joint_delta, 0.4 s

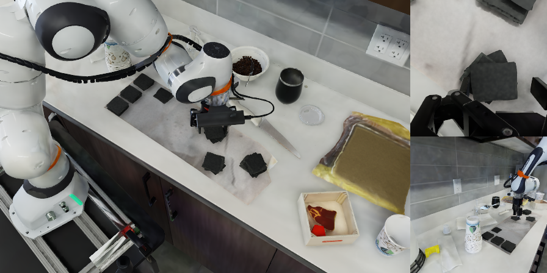R joints -21 18 2 -137 -5 154 -66, 467 -154 23, -3 -1 -100, -79 62 1, 76. Camera -50 -661 1043, 39 41 -82, 72 -69 0

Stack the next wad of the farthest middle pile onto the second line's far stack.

R485510509501512521462500
